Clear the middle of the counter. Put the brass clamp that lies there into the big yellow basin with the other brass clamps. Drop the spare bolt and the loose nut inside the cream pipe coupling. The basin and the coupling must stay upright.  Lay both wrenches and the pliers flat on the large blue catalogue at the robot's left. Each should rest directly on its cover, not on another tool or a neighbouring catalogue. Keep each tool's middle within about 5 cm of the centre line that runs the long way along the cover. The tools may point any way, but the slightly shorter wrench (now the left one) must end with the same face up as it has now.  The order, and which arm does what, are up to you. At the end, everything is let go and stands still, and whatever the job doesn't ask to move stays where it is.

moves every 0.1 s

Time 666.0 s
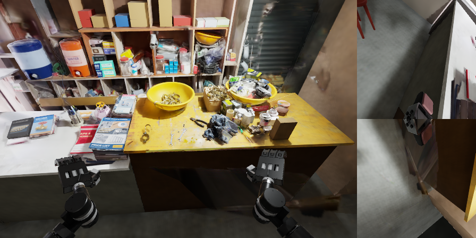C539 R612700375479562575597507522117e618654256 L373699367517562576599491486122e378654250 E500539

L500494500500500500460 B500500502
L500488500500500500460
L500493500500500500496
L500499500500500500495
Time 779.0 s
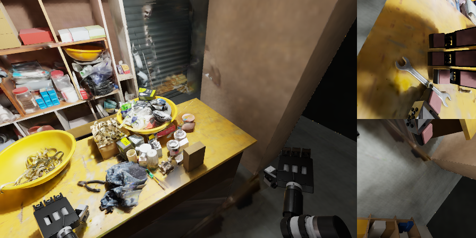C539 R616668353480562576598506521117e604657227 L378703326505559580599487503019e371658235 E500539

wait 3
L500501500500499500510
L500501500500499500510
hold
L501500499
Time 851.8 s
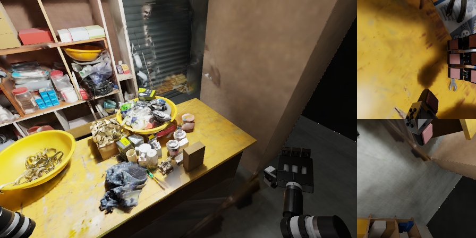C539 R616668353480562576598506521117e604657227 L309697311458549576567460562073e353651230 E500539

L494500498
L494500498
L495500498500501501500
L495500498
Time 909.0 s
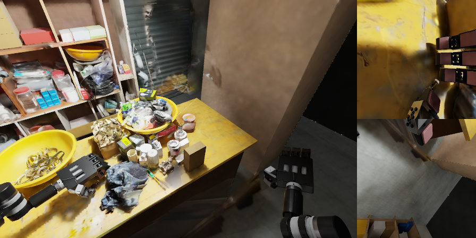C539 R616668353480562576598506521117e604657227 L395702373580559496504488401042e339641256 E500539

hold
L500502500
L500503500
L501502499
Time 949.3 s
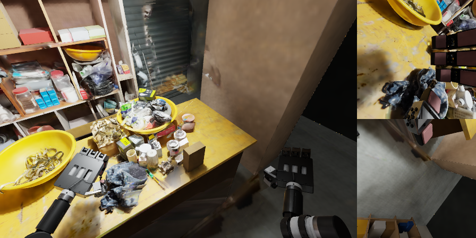C539 R616668353480562576598506521117e604657227 L416665356570556543553499415029e407654214 E500539

L501499502
L501499502
L500499502
L500499502
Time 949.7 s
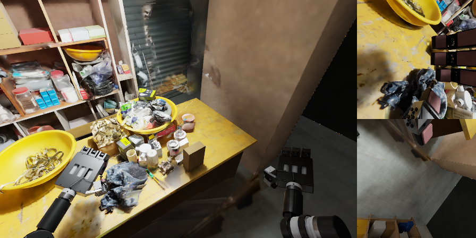C539 R616668353480562576598506521117e604657227 L416665357570556543553499415029e407654215 E500539

hold
hold
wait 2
L501500503
L503499506
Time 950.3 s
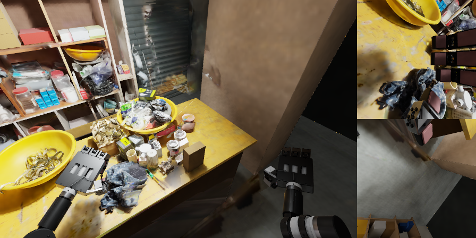C539 R616668353480562576598506521117e604657227 L416665358570556543553499415029e408654216 E500539

L503499507499500500500e510499508
L502499506
L502498506
L503498507
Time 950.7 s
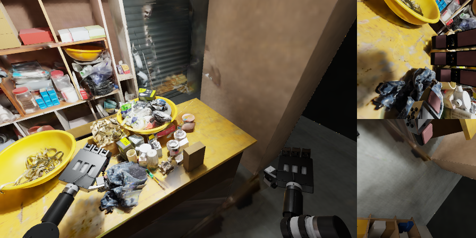C539 R616668353480562576598506521117e604657227 L417665361570557543553498415029e411654219 E500539

L503498507
L503499506
L502499506
L502499506
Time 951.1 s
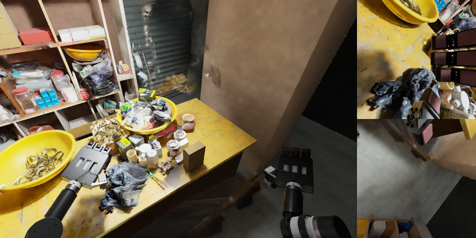C539 R616668353480562576598506521117e604657227 L418664363570557543553498415029e412654222 E500539

L503499507
L503499507
L502498506500499501500
L502499506
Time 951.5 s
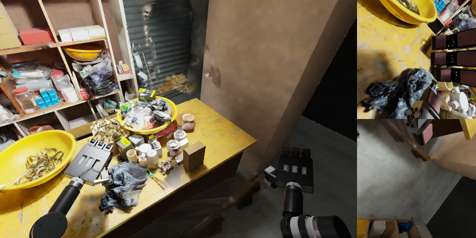C539 R616668353480562576598506521117e604657227 L419664366570558543553499415029e414654225 E500539

L503499507e499501507
L503499507e497501507
L503499506
L503499506
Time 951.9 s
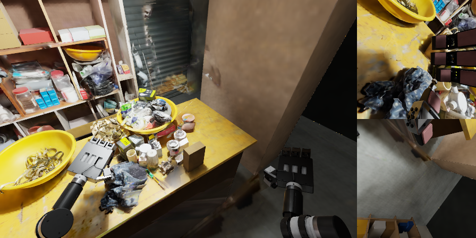C539 R616668353480562576598506521117e604657227 L421664369569558543553499416029e414654228 E500539

L503499506
L502499507
L502499507
L502499506
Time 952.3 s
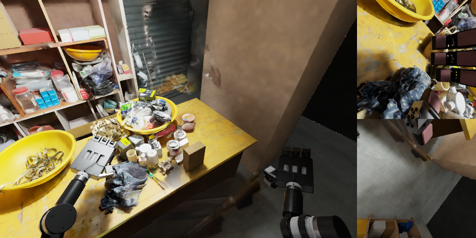C539 R616668353480562576598506521117e604657227 L422664372569558543553499415029e415653231 E500539

L503499506
L503499507
L502499507
L502499506
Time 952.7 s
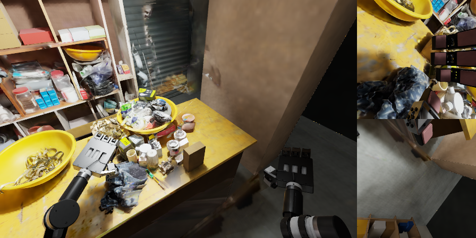C539 R616668353480562576598506521117e604657227 L423664375569558543553499415029e416653233 E500539

L503500506
L503500507
L503499507
L502499506499500500500
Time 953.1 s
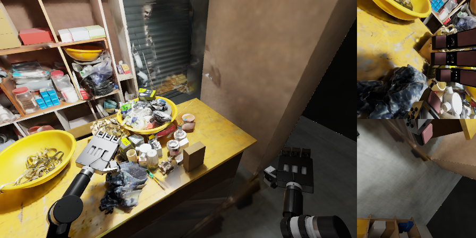C539 R616668353480562576598506521117e604657227 L424664377569558543553498416029e417653236 E500539

L502500506
L503500507e497501506
L503500507e496501506
L502499506
